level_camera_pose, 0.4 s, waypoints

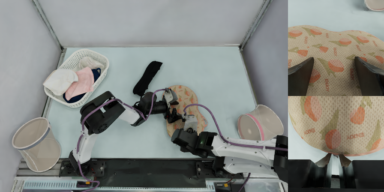R 165 938 288, -9 84 53, 100 7 6, 11. L 152 894 449, 96 18 20, 22 -10 -97, 78. Camera 963, -2 86 51, 100 2 0
R541735322491584553600507506011 L538724362596518520522490403078

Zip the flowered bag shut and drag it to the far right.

R542734322505582557599501490007 L535731361594526520524487404078
